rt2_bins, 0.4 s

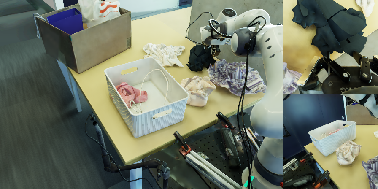R 780 -406 96, 39 -20 -90, 84 -33 44, 71. Camera -217 604 878, 68 -35 -65, -46 -89 0

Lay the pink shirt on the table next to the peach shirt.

0 128 128 128 128 128 128 51
